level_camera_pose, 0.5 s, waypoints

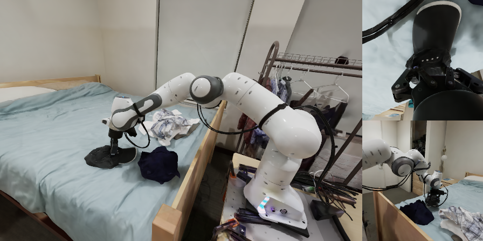R -355 548 655, -21 97 -14, 45 -3 -89, 66. Camera 587, 4 41 91, 100 -10 0
R411637414479597486545497411066

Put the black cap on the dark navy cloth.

R409640415477597489544500410013
